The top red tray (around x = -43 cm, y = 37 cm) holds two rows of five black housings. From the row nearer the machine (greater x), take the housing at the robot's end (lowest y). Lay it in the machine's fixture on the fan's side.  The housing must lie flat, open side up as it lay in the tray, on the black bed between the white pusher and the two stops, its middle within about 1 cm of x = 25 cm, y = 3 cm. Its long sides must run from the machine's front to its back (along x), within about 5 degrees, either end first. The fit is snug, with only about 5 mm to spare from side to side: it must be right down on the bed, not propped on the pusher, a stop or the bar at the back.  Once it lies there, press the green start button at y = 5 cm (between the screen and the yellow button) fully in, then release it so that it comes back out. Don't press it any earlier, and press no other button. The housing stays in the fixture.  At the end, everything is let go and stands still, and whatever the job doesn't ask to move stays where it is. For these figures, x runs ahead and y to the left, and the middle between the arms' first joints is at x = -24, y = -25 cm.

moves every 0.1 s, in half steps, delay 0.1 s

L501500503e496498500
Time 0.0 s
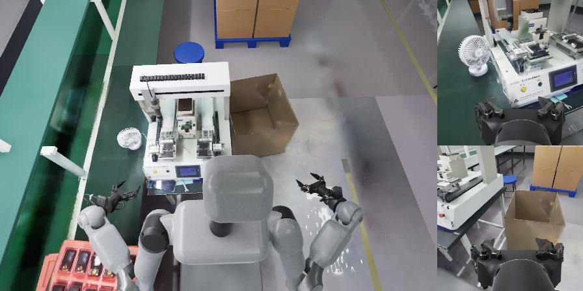C563 R607808363465558573591502542090e580788238 L385811355528560575594499466089e417785232

L502498505497504501500e482494502
L505496509495512502500e462486504
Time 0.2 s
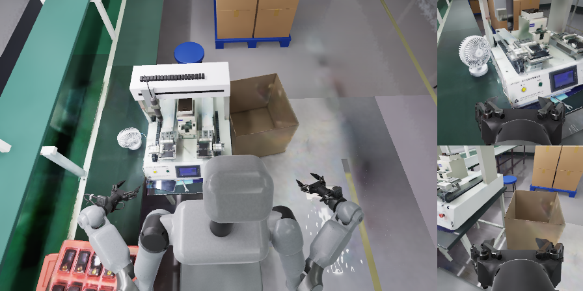C563 R607808363465558573591502542090e580788238 L385811355528561574594499466089e416784232

L508494512494516504500e443476508
L511496515492520503500e431466511
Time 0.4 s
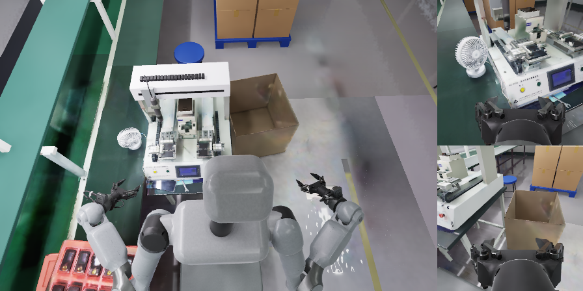C563 R607808363465558573591502542090e580788238 L385810357531562572592499461089e412783233

L512496518490524505500e415458518
L514496519484526507500e406448525
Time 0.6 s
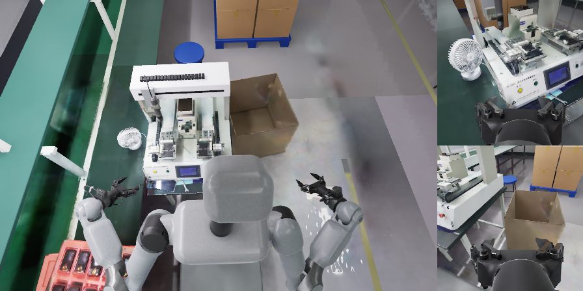C563 R607808363465558573591502542090e580788238 L387809358535565568589500454089e404779234

L518498516482530508500e401436534
L519500512479532509500e397426543
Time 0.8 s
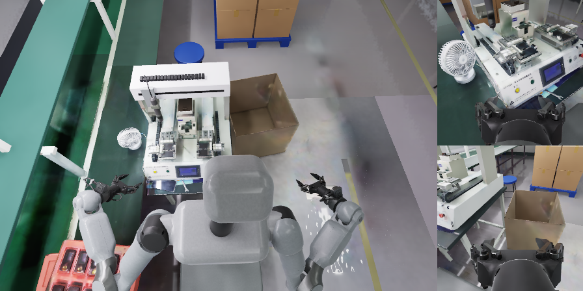C563 R607808363465558573591502542090e580788238 L388808361540569560584499445089e394773237

L516504508477532510500e400416553
L517506505474532511500e403406565
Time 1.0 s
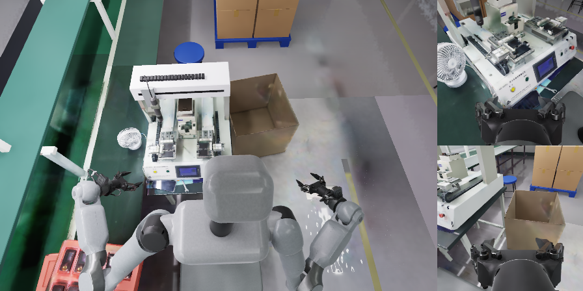C563 R607808363465558573591502542090e580788238 L390808362544575549576498436089e383765242

L514508501469532514500e410398576
L510508497468532515500e420392589
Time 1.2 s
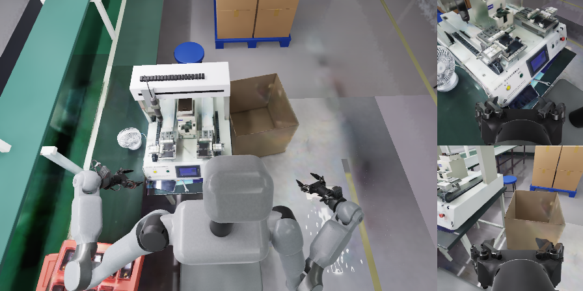C563 R607808363465558573591502542090e580788238 L392808363545581536568494427089e373755250

L506506496468530515500e435388595
L502506490465526518500e449386602
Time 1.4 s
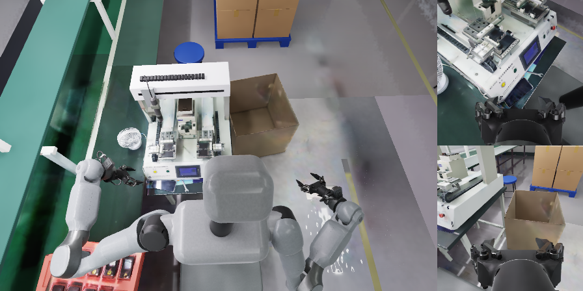C563 R607808363465558573591502542090e580788238 L393808363544587522560489420089e365743259

L497504490466524521500e464386606
L495500491468524522500e480392610
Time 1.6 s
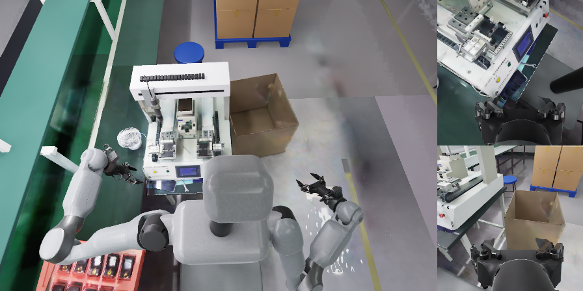C563 R607808363465558573591502542090e580788238 L394808362541591510554485418089e361734267

L490498492468522522500e495398610
L491494496470518521500e508404611
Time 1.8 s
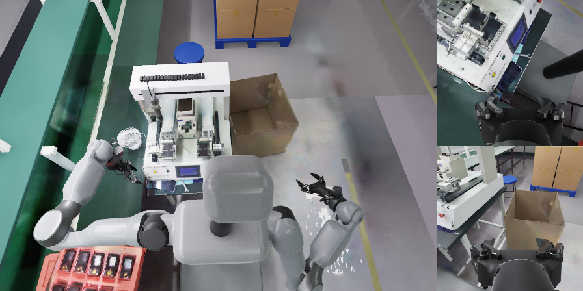C563 R607808363465558573591502542090e580788238 L393808361532595492547477415089e359720282

L484492498473516524500e518410602
L485490500476514523500e527422595
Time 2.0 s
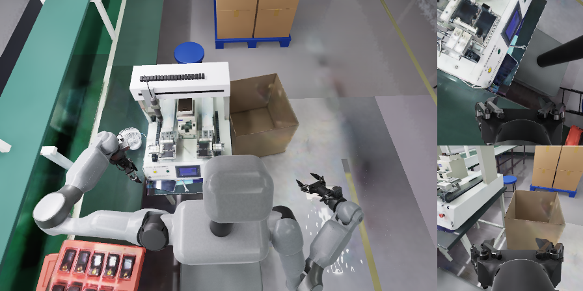C563 R607808363465558573591502542090e580788238 L392807361523595481543472414089e360710293

L489488500479512520500e533432586
L488490502482510519500e535444574
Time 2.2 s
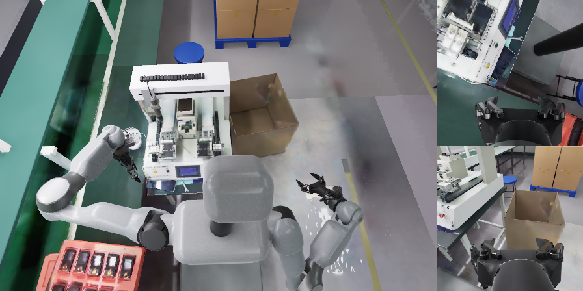C563 R607808363465558573591502542090e580788238 L391806362514595472541469414089e363702303

L490490503484508518500e533456563
L492490503488506515500e530466550
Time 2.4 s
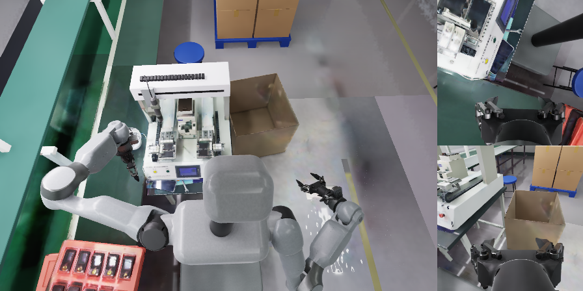C563 R607808363465558573591502542090e580788238 L391804362507594466540466415089e366696311

L495492502492504510500e523474535
L497496501496502505500e513486520
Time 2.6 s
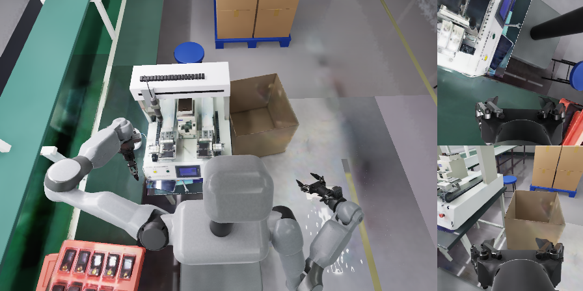C563 R607808363465558573591502542090e580788238 L390803363502593462539465415089e369693315

Le504496506
hold
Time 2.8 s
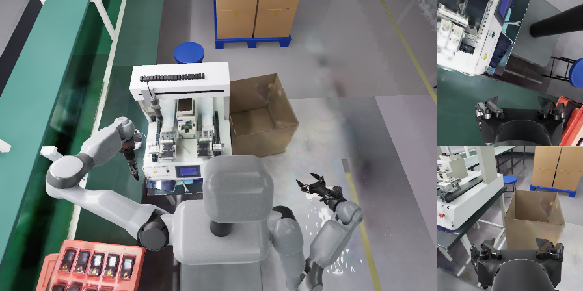C563 R607808363465558573591502542090e580788238 L390803362500592461539464415089e370692317

hold
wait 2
L499500491502498501465
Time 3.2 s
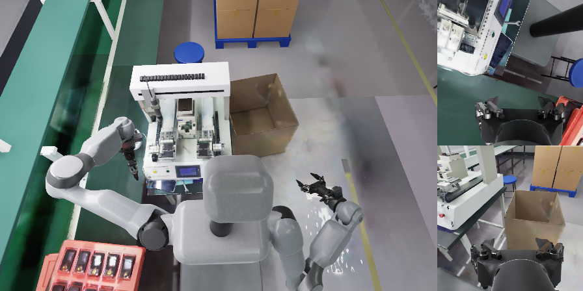C563 R607808363465558573591502542090e580788238 L390803363500592461539464415089e370692317

L501498481502494501465
L502496458506488500476e487482452
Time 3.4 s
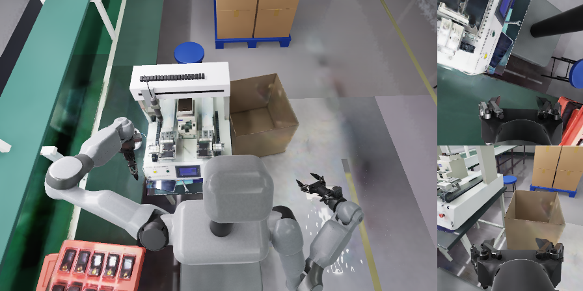C563 R607808363465558573591502542090e580788238 L390803362500592462540465415079e370692316

L502494441508484501493e480480425
L506492425508482501500
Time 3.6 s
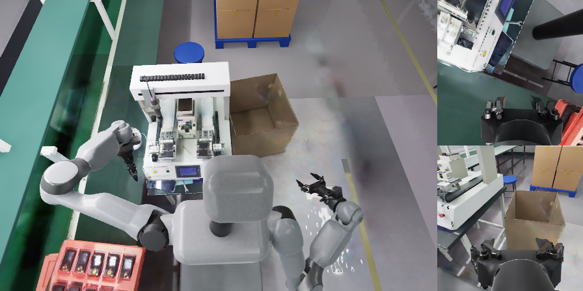C563 R607808363465558573591502542090e580788238 L389803359501593464544467416056e369690312

L508494426508482501500
L503490422507482503500e525420437
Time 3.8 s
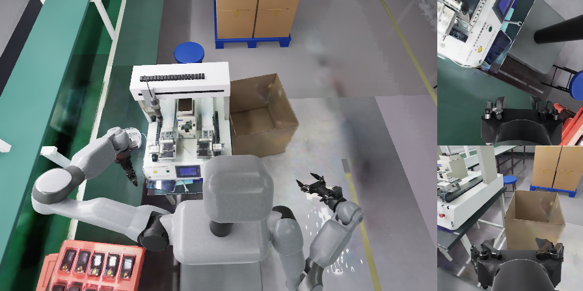C563 R607808363465558573591502542090e580788238 L390802352504595468550470419055e367687303

L501492421510480502500e524430428
L502492413510478502500
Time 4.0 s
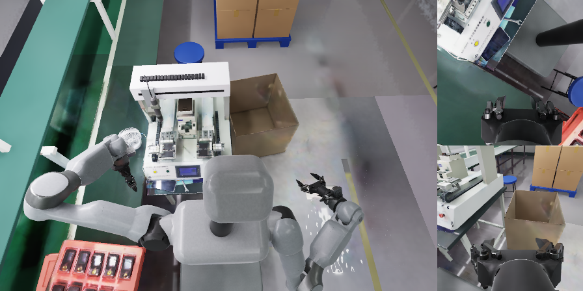C563 R607808363465558573591502542090e580788238 L390801343506596473558474423055e370677295

L506492408510478502500
L511492406511476500500e543438407
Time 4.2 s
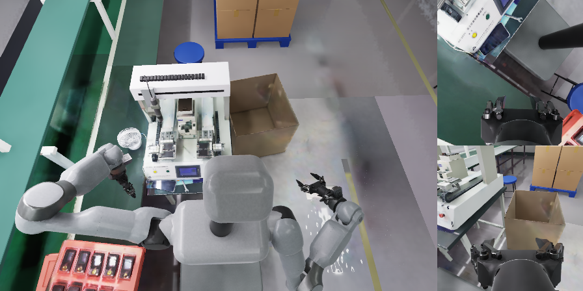C563 R607808363465558573591502542090e580788238 L390800334507597477565478427055e372672285

L511492401511474500500e565424416
L506494393512472503500
